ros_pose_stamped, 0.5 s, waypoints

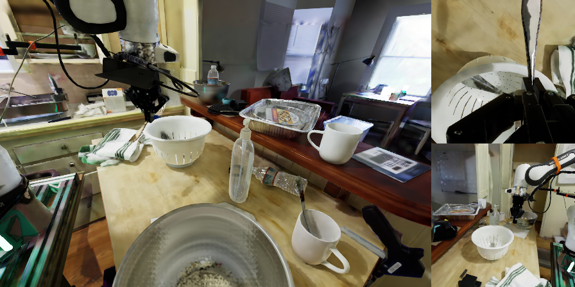R 372 53 236, 0 24 -97, -77 62 15, 8. Camera 327 -501 424, 40 79 -46, 90 -43 4
pose: {position: {x: 0.3718, y: 0.0535, z: 0.2364}, orientation: {x: -0.422, y: 0.899, z: 0.108, w: 0.050}}
gripper: {position: 0.0077}

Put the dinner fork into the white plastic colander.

pose: {position: {x: 0.4635, y: 0.1336, z: 0.2364}, orientation: {x: -0.430, y: 0.890, z: 0.114, w: 0.099}}
gripper: {position: 0.0000}
